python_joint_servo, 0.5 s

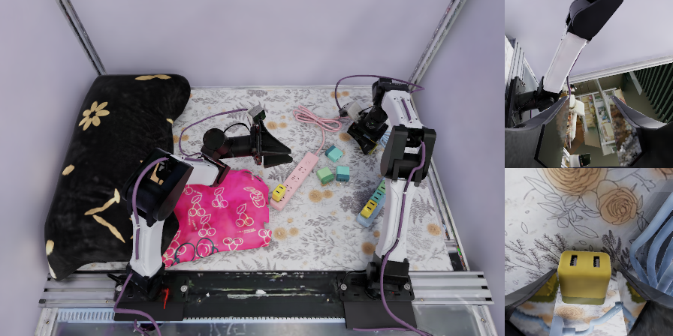R joints -8 145 127 -70 -8 -60, 475 -375 16, 6 13 -99, 79 -61 -3, 58. L joints -31 116 58 79 57 -105, 293 -64 246, -1 -98 18, -7 18 98, 43. Camera -178 19 964, 51 1 -86, 0 -100 -1
right.servo_j([-0.137, 2.534, 2.219, -1.224, -0.136, -1.044])
right.gripper.move(0.058)
left.servo_j([-0.548, 2.033, 1.020, 1.380, 0.990, -1.835])
left.gripper.move(0.043)

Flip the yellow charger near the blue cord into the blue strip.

right.servo_j([-0.135, 2.508, 2.203, -1.215, -0.138, -1.041])
right.gripper.move(0.059)
left.gripper.move(0.044)
